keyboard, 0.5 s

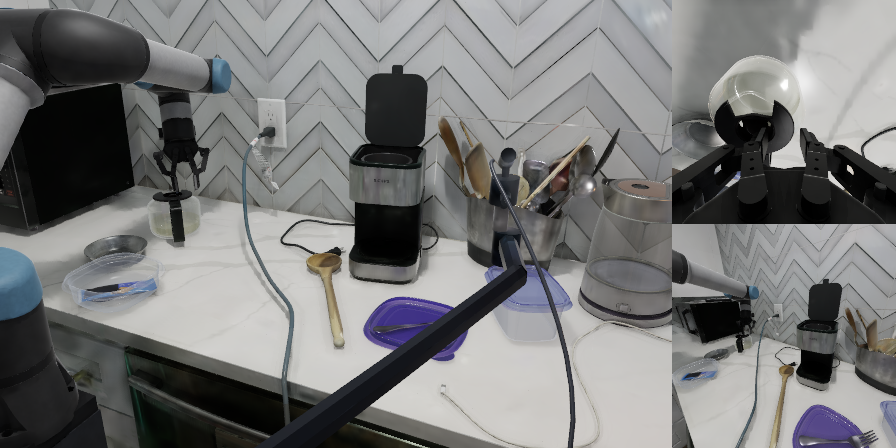R -366 426 1317, 14 91 -39, 94 0 33, 36. Camera 544, 0 37 93, 100 0 0

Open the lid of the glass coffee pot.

> x36
